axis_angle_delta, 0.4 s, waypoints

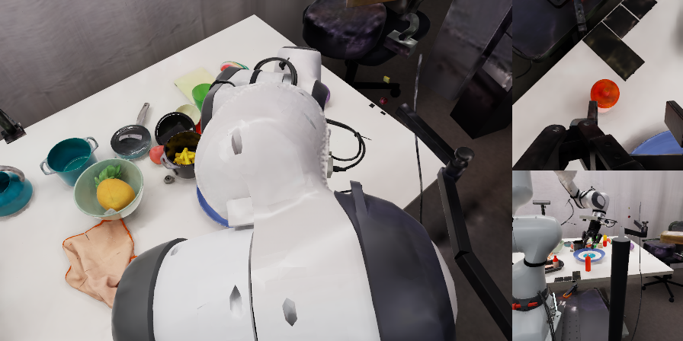R 383 -244 151, -36 38 -85, 72 70 1, 60. Camera 142 11 857, 43 -34 -83, -63 -78 -1

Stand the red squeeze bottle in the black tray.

position: -1.0 -1.7 0.1; rotation: -0.66 -0.25 0.71 1.4; gripper: 6.0
